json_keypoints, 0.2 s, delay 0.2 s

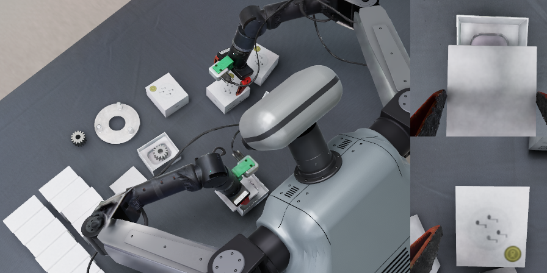R 470 -177 91, 1 34 -94, 100 -4 0, 91. L 204 36 90, -10 -31 -94, -99 3 10, 76. Camera -81 399 1390, 32 -28 -90, -66 -75 0
{"right": {"points": [468.5, -218.2, 204.0, 414.1, -175.2, 91.5, 525.1, -179.5, 91.0]}, "left": {"points": [216.5, 73.8, 203.1, 156.1, 38.0, 94.5, 251.7, 34.9, 85.0]}}

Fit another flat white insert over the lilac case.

{"right": {"points": [469.4, -220.1, 203.4, 414.6, -177.4, 90.7, 526.1, -182.2, 90.0]}, "left": {"points": [203.8, 66.3, 207.2, 164.4, 26.7, 97.5, 218.9, 25.3, 92.2]}}
